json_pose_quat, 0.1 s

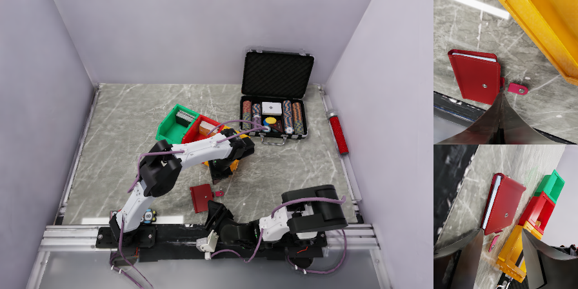R 95 1 38, 52 71 -48, 27 39 88, 50. L 198 -4 65, 9 30 -95, 27 -93 -27, 0. Camera -178 11 960, 51 -3 -86, -1 -100 2
{"right": {"position": [0.095, 0.001, 0.038], "rotation": [0.163, 0.260, 0.819, 0.485], "gripper": 0.050}, "left": {"position": [0.198, -0.004, 0.065], "rotation": [0.146, -0.979, -0.127, -0.062], "gripper": 0.000}}

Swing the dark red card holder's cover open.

{"right": {"position": [0.100, 0.010, 0.034], "rotation": [0.160, 0.254, 0.821, 0.485]}, "left": {"position": [0.198, -0.005, 0.065], "rotation": [0.146, -0.980, -0.123, -0.061]}}
